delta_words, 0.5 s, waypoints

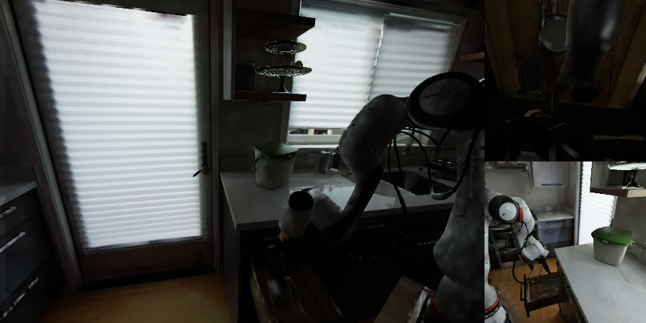R 171 581 633, -2 92 38, -96 9 -26, 88. Camera 475, 1 29 96, 100 -3 0

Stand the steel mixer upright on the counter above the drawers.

R right 3 down 69 away 25 tipnear 2 cw 7 tipleft 8
